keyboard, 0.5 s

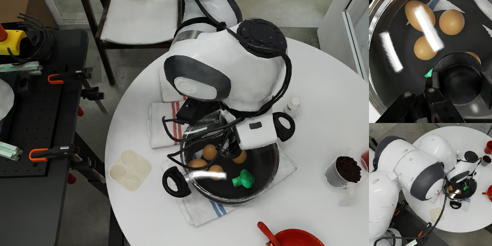R 96 607 257, -2 100 -2, 53 3 85, 46. Camera 765, -2 89 46, 100 2 0

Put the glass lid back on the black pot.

> f1 w1 x40
